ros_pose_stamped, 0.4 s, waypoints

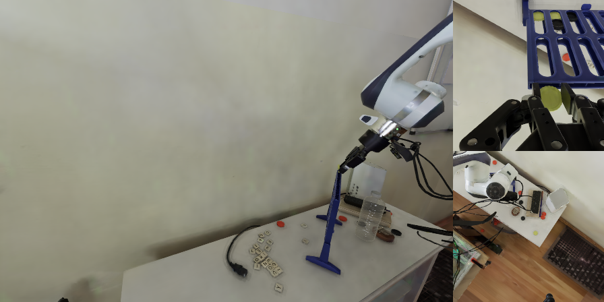R 561 -113 265, 41 32 -86, -61 80 1, 31. Camera 115 542 539, 89 -34 -30, -36 -93 1
pose: {position: {x: 0.5608, y: -0.1128, z: 0.2651}, orientation: {x: -0.307, y: 0.913, z: 0.089, w: 0.254}}
gripper: {position: 0.0310}

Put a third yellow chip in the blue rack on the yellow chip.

pose: {position: {x: 0.5623, y: -0.1128, z: 0.2608}, orientation: {x: -0.307, y: 0.913, z: 0.088, w: 0.255}}
gripper: {position: 0.0002}
